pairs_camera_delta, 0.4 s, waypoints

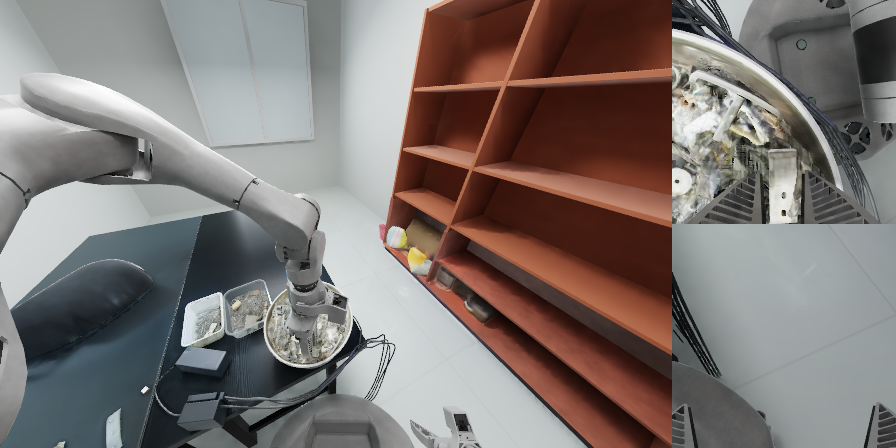R 305 633 591, 2 46 89, 100 -1 -2, 119. L -70 341 519, -2 89 45, -18 44 -88, 26. Base. Camera 675, 0 -84 -54

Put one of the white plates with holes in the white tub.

R: position x=+0 y=+0 z=+0 rotation rx=+0.0 ry=+0.0 rz=-0.1 | L: position x=+0 y=+1 z=+2 grip=+1 | base forward=+0 left=+0 turn_left=+0.0
